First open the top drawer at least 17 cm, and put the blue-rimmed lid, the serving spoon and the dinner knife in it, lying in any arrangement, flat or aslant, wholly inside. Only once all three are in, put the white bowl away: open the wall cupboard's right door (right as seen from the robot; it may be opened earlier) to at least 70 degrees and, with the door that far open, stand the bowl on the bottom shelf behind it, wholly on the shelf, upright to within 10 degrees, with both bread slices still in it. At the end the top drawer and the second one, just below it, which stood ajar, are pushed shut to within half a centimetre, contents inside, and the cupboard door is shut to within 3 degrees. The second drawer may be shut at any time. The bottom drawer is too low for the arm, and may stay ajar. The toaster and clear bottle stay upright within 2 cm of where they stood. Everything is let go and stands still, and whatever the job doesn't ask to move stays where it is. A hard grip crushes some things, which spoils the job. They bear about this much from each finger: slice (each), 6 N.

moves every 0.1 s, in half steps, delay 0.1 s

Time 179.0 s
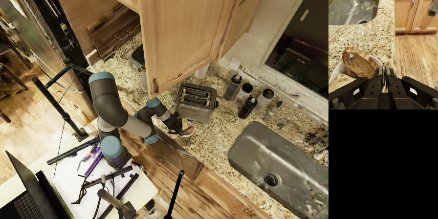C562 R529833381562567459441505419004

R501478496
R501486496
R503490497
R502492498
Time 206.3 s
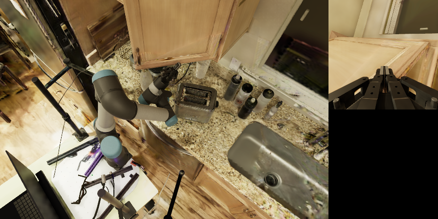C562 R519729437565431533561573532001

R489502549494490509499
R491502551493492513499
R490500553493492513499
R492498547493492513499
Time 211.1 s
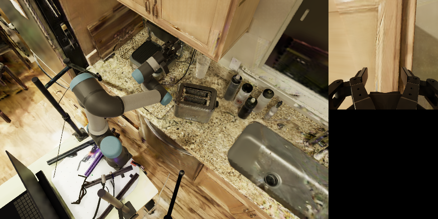C562 R521728473576473559521596516060

R493502486
R492502488
R492504488
R494504489
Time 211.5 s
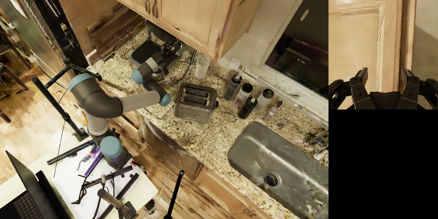C562 R520728472576473559521596516059

R494504490
R494502490
R494502490
R494502490
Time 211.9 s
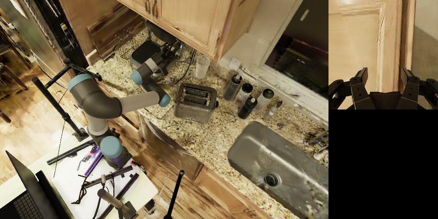C562 R519728471576473559521596516059

R494502490
R496502491
R496502489
R496502489
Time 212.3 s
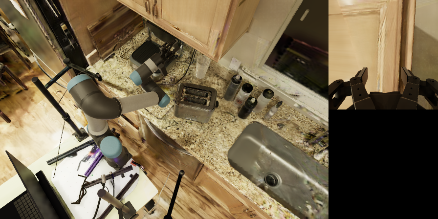C562 R518728471576473559521596516059

R496502491
R497504493
R497504495
R499504496
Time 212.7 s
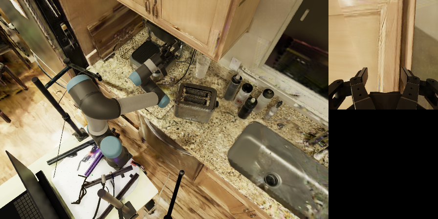C562 R518728470576473559521596516059

R499502496
R501502496
hold
hold
hold
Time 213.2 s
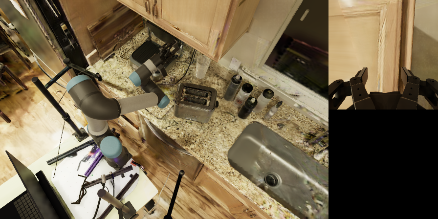C562 R517728469576473559521596516059

hold
hold
hold
hold
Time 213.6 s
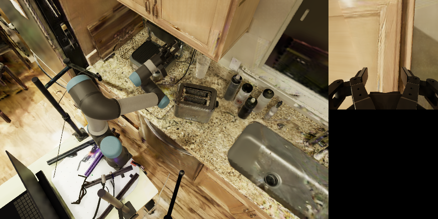C562 R518728469576473559521596516059

hold
hold
hold
hold
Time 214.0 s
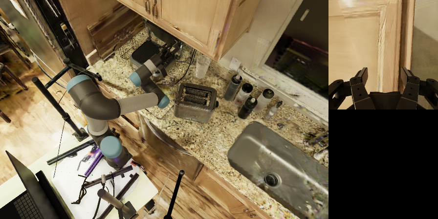C562 R518728469576473559521596516059

hold
hold
hold
hold
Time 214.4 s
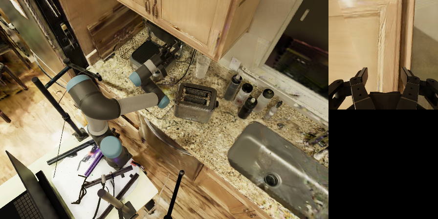C562 R518728469576473559521596516059

done
